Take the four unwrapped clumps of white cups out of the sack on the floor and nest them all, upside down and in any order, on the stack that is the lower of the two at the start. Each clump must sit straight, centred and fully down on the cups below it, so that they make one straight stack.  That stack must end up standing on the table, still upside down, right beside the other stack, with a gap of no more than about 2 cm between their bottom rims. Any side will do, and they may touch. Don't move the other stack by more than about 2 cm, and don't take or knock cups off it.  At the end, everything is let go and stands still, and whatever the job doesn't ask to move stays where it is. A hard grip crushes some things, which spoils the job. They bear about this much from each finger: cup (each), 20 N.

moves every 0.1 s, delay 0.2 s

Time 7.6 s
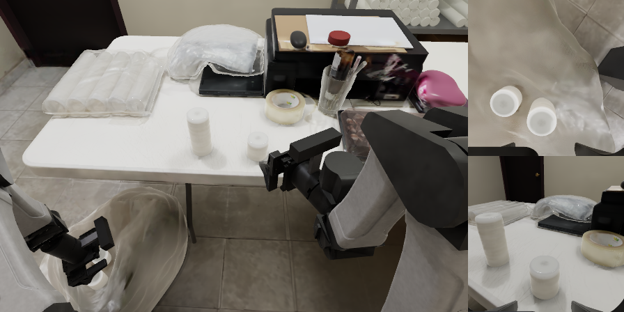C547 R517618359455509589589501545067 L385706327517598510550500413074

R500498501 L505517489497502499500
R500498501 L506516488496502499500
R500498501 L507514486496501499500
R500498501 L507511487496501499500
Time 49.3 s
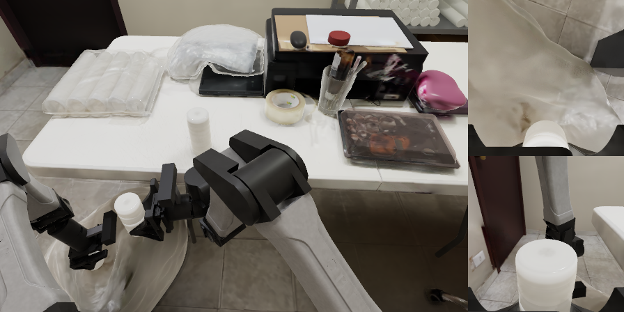C547 R436644332401508493493501600051 L387703334524597501525495403051

L498429485504498502500
L502431480502498501500
L503429485
L505427490502499501500
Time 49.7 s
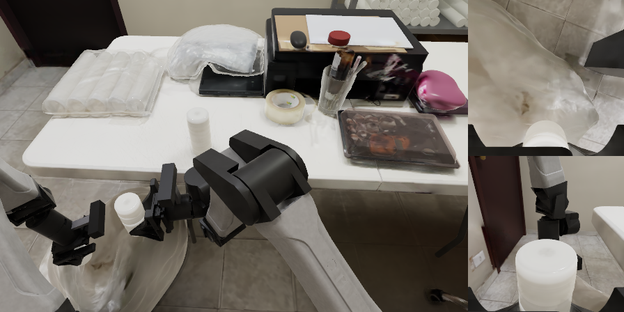C547 R436644332401508493493501600051 L388682329522597504528498404051

L507425498501499501500
L509425501
L511426504500498499500
L512426507
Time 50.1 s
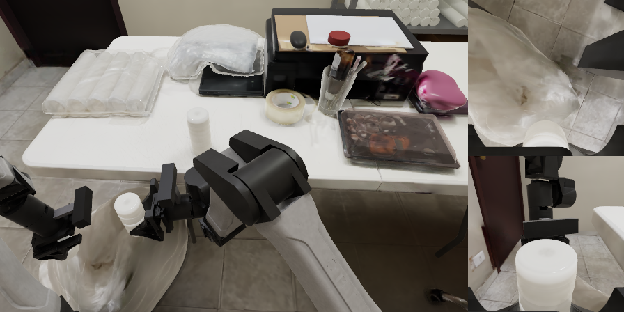C547 R436644332401508493493501600051 L389661326521598506530499404051

L508423511
L506420513500500499500
L504419512500502499500
L505419509500503499500
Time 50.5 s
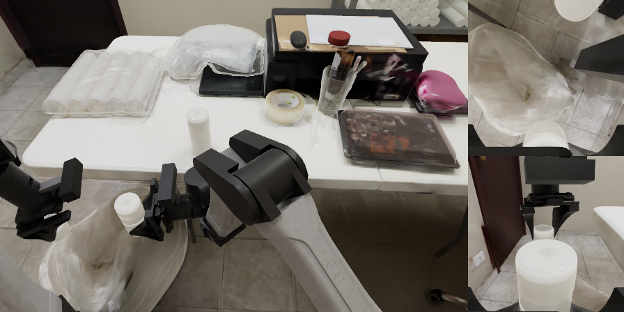C547 R436644332401508493493501600051 L391640330521598505530498405051

L520425503499506498500
L535431498499509498500
L548451493499510498500
L552468490499510499500
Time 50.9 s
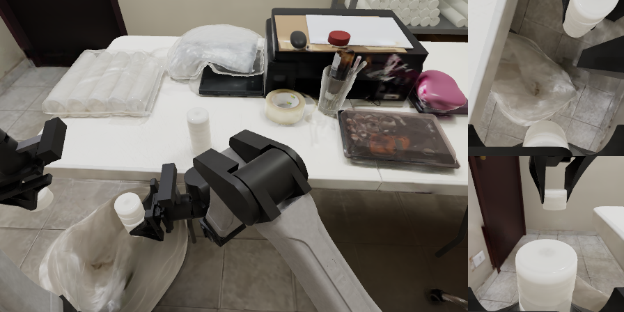C547 R436644332401508493493501600051 L391619336521598505526499404051

L550482489500507499500
L534490490501504499500
L531495493502503500500
L533496496504503500500
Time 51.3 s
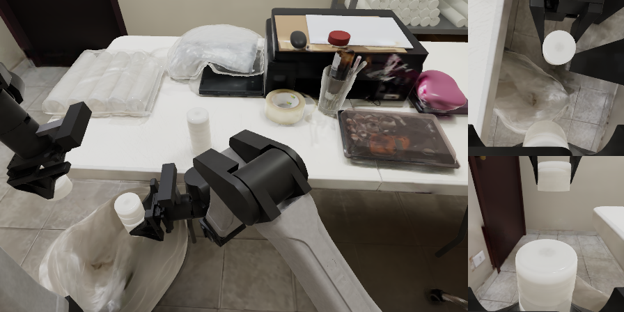C547 R436644332401508493493501600051 L407611334523597499514496401051

L537497497505504501500
L531494502506503501500
L524497506507500501500
L518500507507498501500
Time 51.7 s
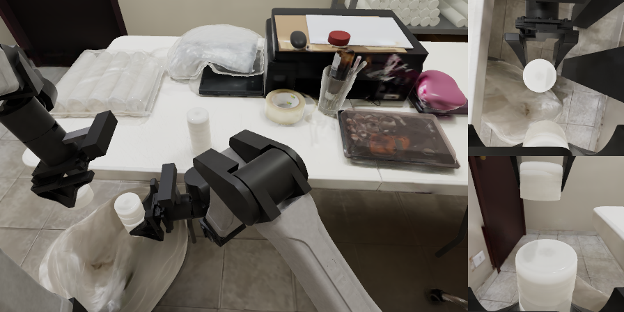C547 R436644332401508493493501600051 L419612331524597494508492401051

L516503506506498501500
L516502507506499500500
L512499508507499500500
L510498508508499500500
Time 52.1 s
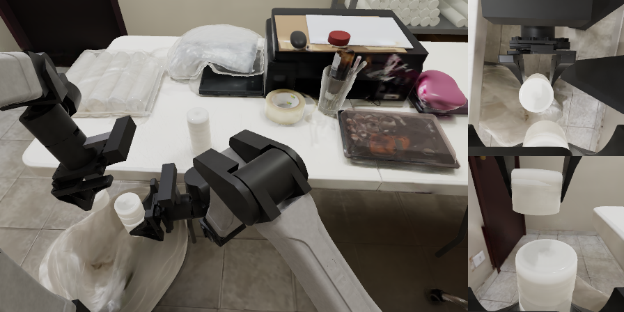C547 R436644332401508493493501600051 L425615331523597493507491401051

L509497507507499500500
L510496507507499500500
L509496507507499500500
L509497506507499500500
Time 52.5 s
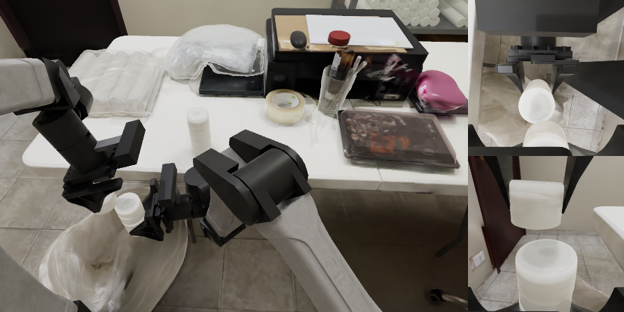C547 R436644332401508493493501600051 L428617331522597493507492401051

L507495506507499500500
L505493506507500500500
L502491507507500500500
L501491506507500500500
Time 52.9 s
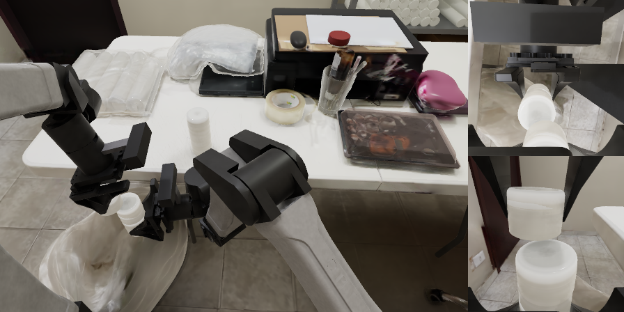C547 R436644332401508493493501600051 L430618331522597494508492401051

L502492505506500499500
L502492505506500499500
L501493505505500499500
L501496503503500500500
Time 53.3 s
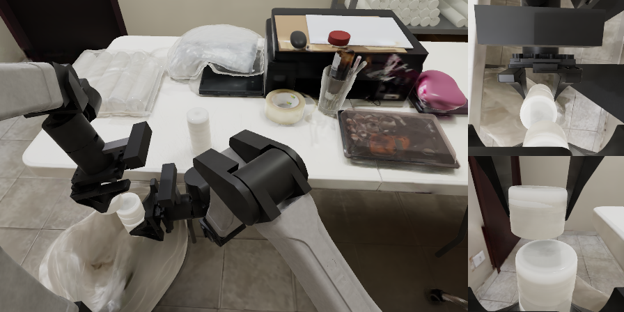C547 R436644332401508493493501600051 L430618332522597496508494400051

hold
hold
hold
hold
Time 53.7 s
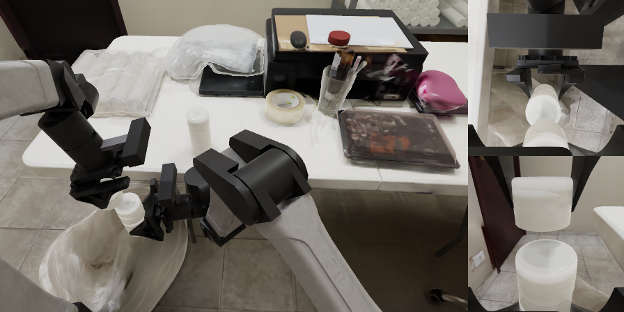C547 R436644332401508493493501600051 L430616333522598500508498400051

hold
L507503501
L513505502
L518508503
L518508504
L511507504
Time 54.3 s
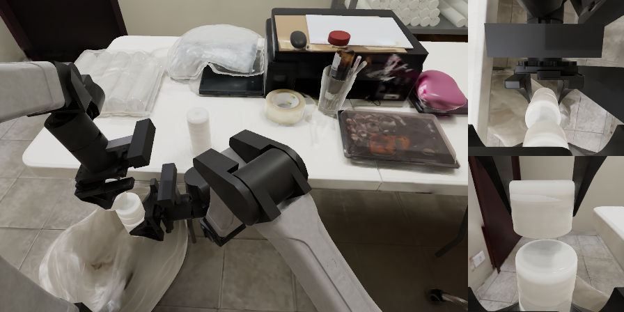C547 R436644332401508493493501600051 L433617333522598499507498400051

L505508503
L500510502
L499513500
L499514500
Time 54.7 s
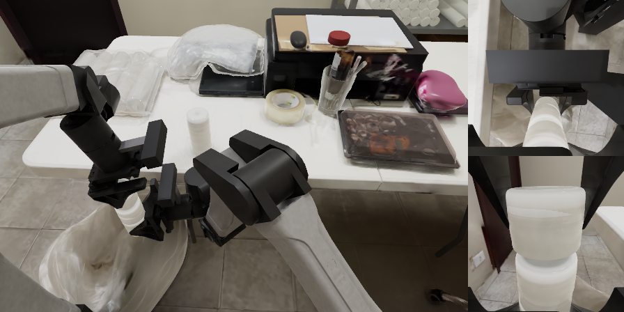C547 R436644332401508493493501600051 L437618334522598501507499400051

L499514500
L499515501
L499515501
L499516501
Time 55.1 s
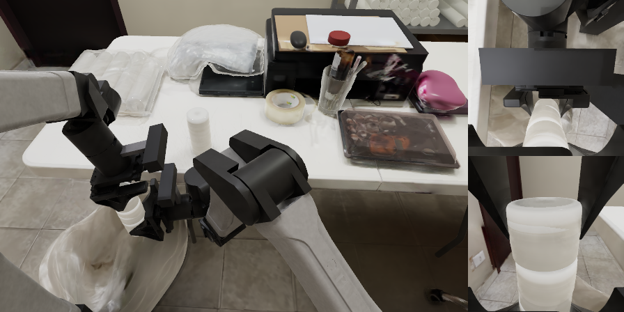C547 R436644332401508493493501600051 L437620334522598501507499400051

L499513501
L499510500
L499507500
L499506500
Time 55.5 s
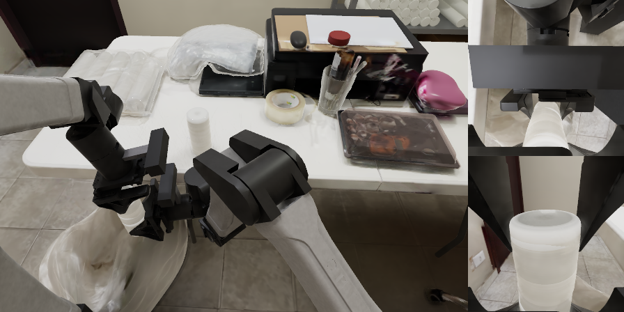C547 R436644332401508493493501600051 L437623334522598501508499400051

L499506499
L499506499
L499505499
L499503500
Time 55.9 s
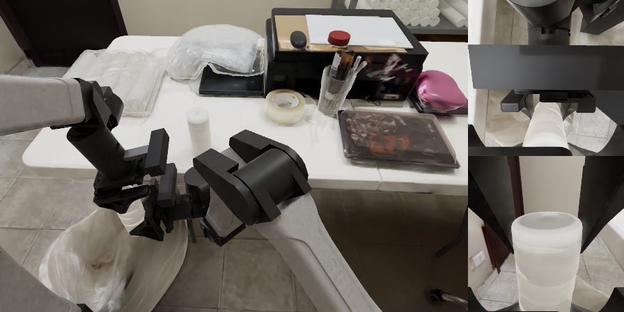C547 R436644332401508493493501600051 L437624334522598501508499400051

L499502500
hold
hold
R500498500
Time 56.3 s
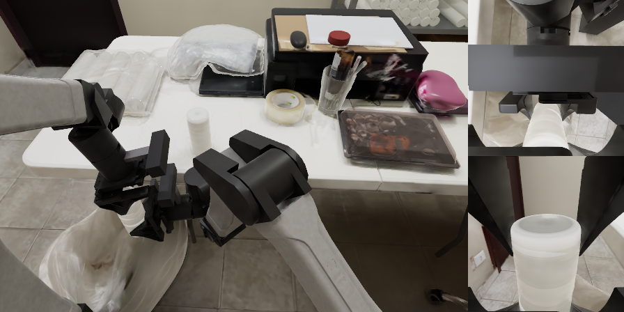C547 R436645332401508493493502600051 L437624334522598500508498400051

R500498500
R500498501
R500498501
R500497501
R499498500
R499498500
R499497500 L500500500500500500514
R500497501 L500500500500500500513
L500499500500500500508
R501503499 L500497501
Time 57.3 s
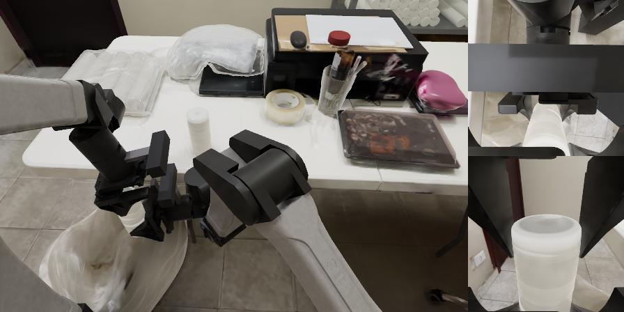C547 R436644332401507493493501600051 L437625334522598499508497400061

R501505498497500498500 L499497501
R501505498497500498500 L500497501
R501505499497500498500 L500497501
R501505499497500498500 L488496500
R501505499497500498500 L475494500
R501503499 L462492499
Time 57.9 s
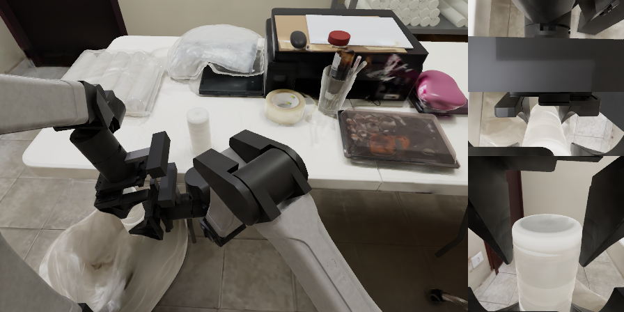C547 R436643332400506493493499600051 L437625334522598498508497400063

R500502499 L457491499501501500500
L461492498
L462491498500501499500
L462491497499498498500
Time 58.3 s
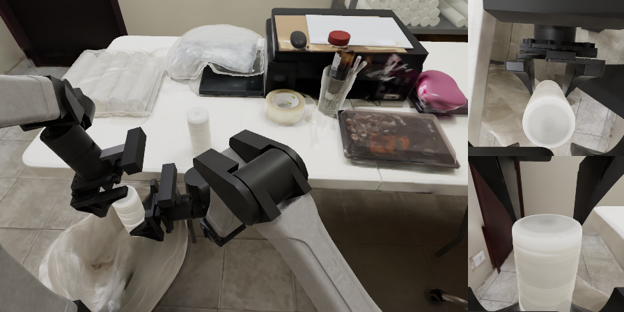C547 R436645332401508493493501600051 L425623334522597501513498401063

L464491497499497498500
R508490504501504500500 L479495497
R516482507501508500500 L494499497498502498500
R524472511501513500500 L504503497497504498500
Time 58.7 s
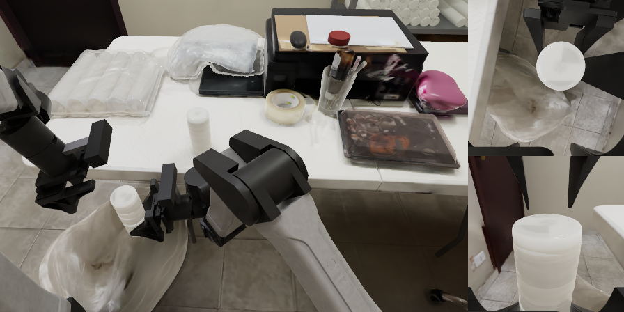C547 R436645332401508493493502600051 L411619333522597505520500402063

R528464519502517501500 L505503498498503498500
R527464523503518502500 L504503499499503498500
R528466524503519502500 L504502500499503498500
R529468523502519501500 L504502500499502498500
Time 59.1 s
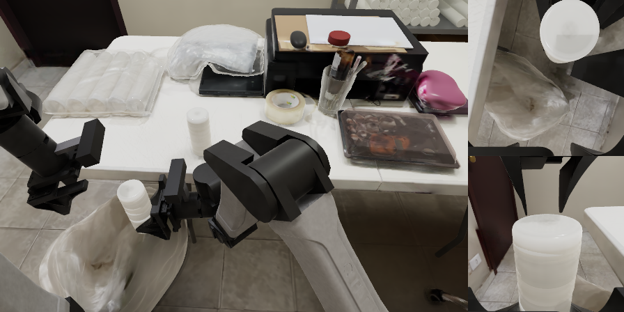C547 R443638332400510502502503600051 L410619332523597503520499402063

R527473520502518501500 L503502501
R529472523502519501500 L502500501
R532474524501520501500
R530480521500518500500
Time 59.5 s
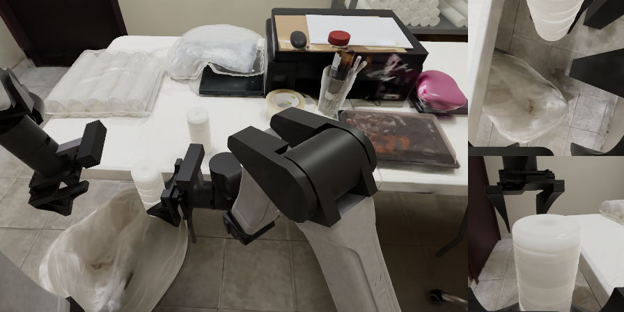C547 R451628337402509518519502598051 L411620332524597502518497402063

R532483525500519500500
R534486528500520499500
R529492523499518499500
R532495526499519499500
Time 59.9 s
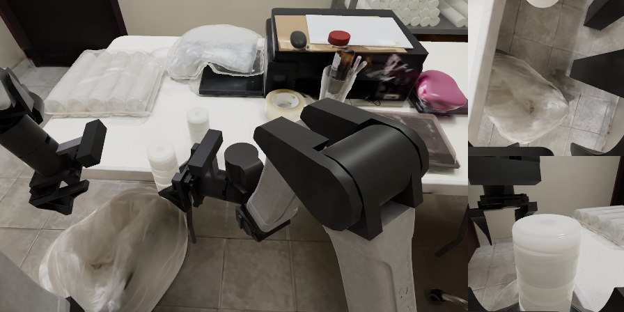C547 R459620343406507534534500594051 L411619333524597502518498402063

R533498529499520499500
R530500525498517499500
R532501529499519499500
R533502531499520500500
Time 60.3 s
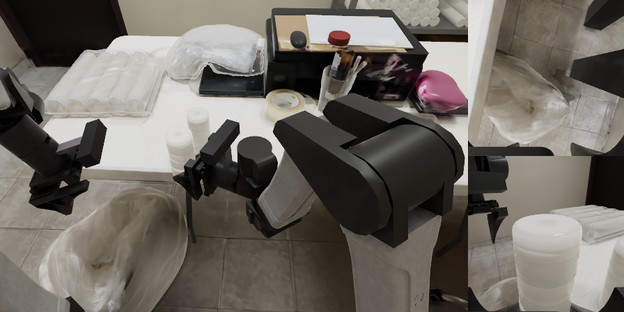C547 R467617351413508550550500587051 L411619333524597502518498402063

R529502528500517500500
R532503531500518500500
R533505535500519500500
R529505532500518500500
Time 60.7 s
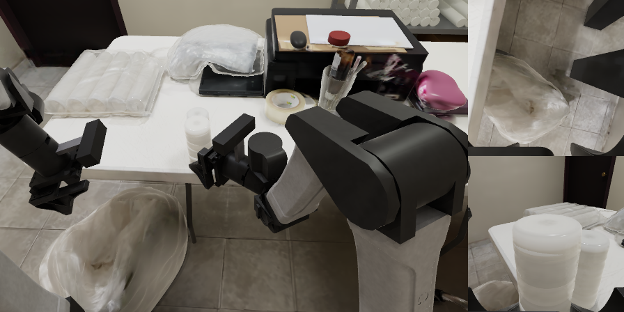C547 R475617359423509563563501578051 L411619333524597502518498402063

R526507531500516500500
R524512528499515499500
R515519522499511499500
R508524517499508499500
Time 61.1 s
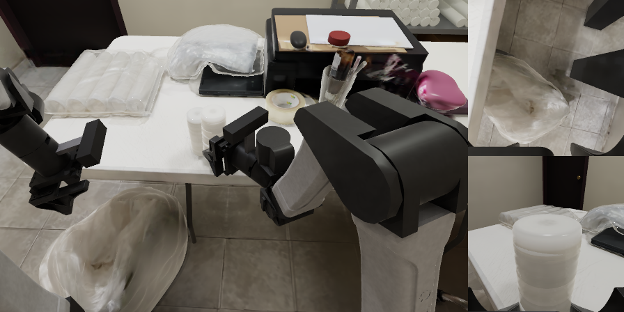C547 R483616367433507574574500567051 L411619333524597502518498402063

R502525511499505500500
R500520508500503500500
R500513508502503501500
R500507509504503501500
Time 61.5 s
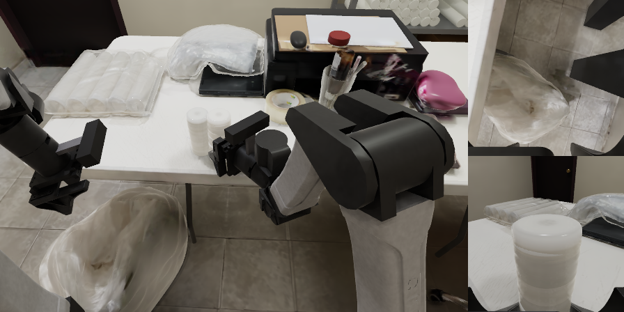C547 R485623370438511578578501562051 L411619333524597502518498402063

R501504508504502501500
R501504506503502501500
R501504505502502501500
R501504505
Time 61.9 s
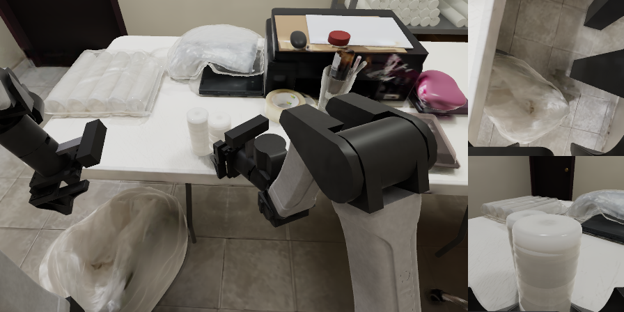C547 R485625371439511578579501562051 L411619333524597502518498402063

R501504505502502500514
R501504505502502500514
R501504504501502500510
R502506501
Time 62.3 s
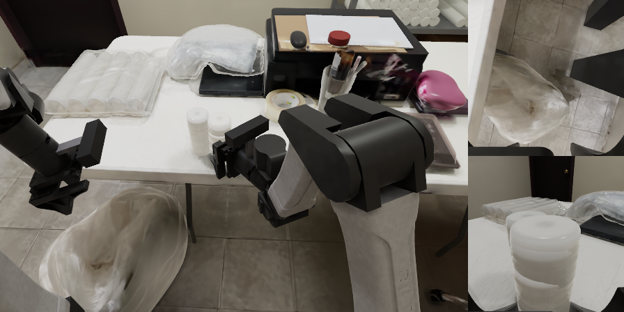C547 R485625372439509579579501561061 L411619333524597502518498402063

R501507499
R501505499
R500504498
R505500492
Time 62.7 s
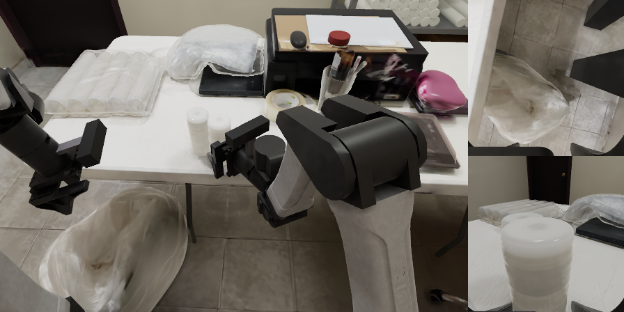C547 R486625373440508580580500560067 L411619333524597502518498402063

R509498485498499498500
R515493476494499496500
R516484474493499495500
R516477478494499494500
R513485486495499495500
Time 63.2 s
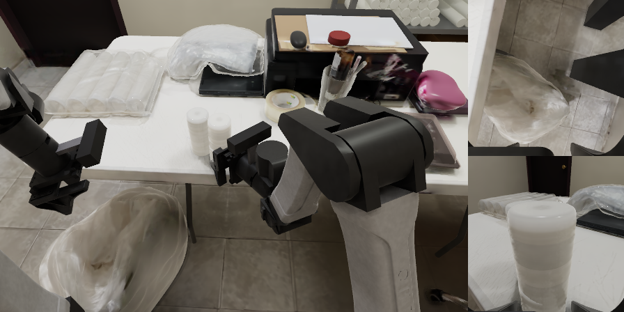C547 R488627368441513579580501560067 L411619333524597502518498402063

R512498484493499494500
R512508482490498494500
R512508480490498494500
R511501483493498495500
